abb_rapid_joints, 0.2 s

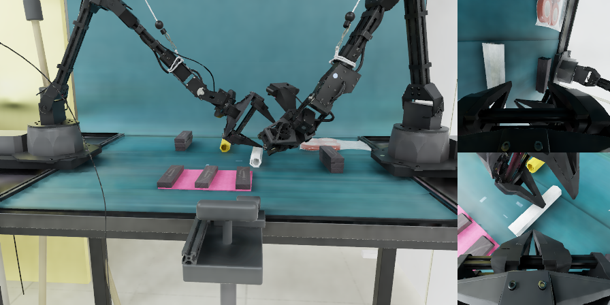R joints 21 13 45 -80 47 136, 17 -103 40, 58 49 -65, 65 -76 1, 0. L joints 9 25 21 -1 -13 -90, 82 -91 73, 12 -82 -55, 9 -55 83, 67. Camera -936 -62 265, 97 7 -23, 7 -100 0
T_ROB_R: MoveAbsJ [20.9,13.2,45.3,-79.8,46.6,136.3], vmax, fine, tool0;
T_ROB_R: g_MoveTo 0.0;
T_ROB_L: MoveAbsJ [8.6,24.9,20.7,-0.6,-13.4,-89.6], vmax, fine, tool0;
T_ROB_L: g_MoveTo 66.7;

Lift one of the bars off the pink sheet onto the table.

T_ROB_R: MoveAbsJ [20.9,12.9,45.3,-79.8,46.9,136.1], vmax, fine, tool0;
T_ROB_L: MoveAbsJ [8.5,22.8,19.2,-1.1,-11.9,-88.3], vmax, fine, tool0;
T_ROB_L: g_MoveTo 67.5;
